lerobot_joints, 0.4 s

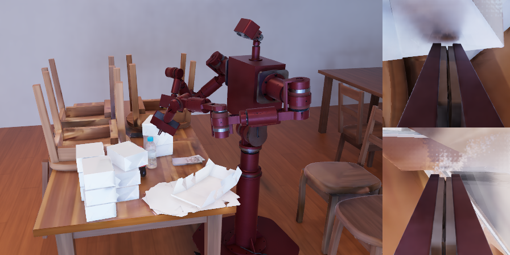R joints 129 -60 -88 -115 55 127 -35, 355 -352 177, 32 24 -92, 86 -49 18, 0. L joints 6 109 9 -53 -101 39 63, 454 -180 175, 9 -68 -72, -75 43 -50, 0. Camera 949 1677 903, -32 -88 -34, -94 34 0
{"right_j1.pos": 129.0, "right_j2.pos": -59.9, "right_j3.pos": -87.9, "right_j4.pos": -115.2, "right_j5.pos": 54.9, "right_j6.pos": 126.8, "right_j7.pos": -35.0, "right_grip.pos": 0, "left_j1.pos": 6.1, "left_j2.pos": 109.0, "left_j3.pos": 8.9, "left_j4.pos": -53.0, "left_j5.pos": -101.3, "left_j6.pos": 38.6, "left_j7.pos": 63.1, "left_grip.pos": 0}

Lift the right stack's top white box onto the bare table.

{"right_j1.pos": 130.2, "right_j2.pos": -59.8, "right_j3.pos": -90.0, "right_j4.pos": -114.5, "right_j5.pos": 55.4, "right_j6.pos": 126.1, "right_j7.pos": -33.1, "right_grip.pos": 0, "left_j1.pos": 5.9, "left_j2.pos": 109.8, "left_j3.pos": 9.2, "left_j4.pos": -52.5, "left_j5.pos": -101.0, "left_j6.pos": 38.5, "left_j7.pos": 62.5, "left_grip.pos": 0}
